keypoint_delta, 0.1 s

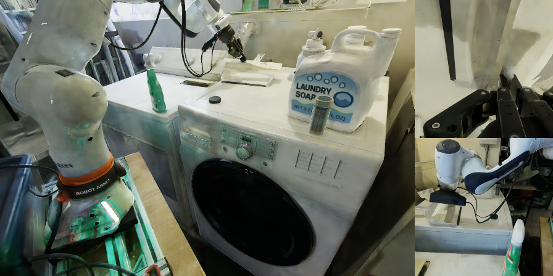R 155 238 1021, 57 82 -5, 38 -21 90, 8. Camera 342, -5 56 83, 100 8 0

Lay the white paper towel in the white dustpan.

R490531483506495507500498492
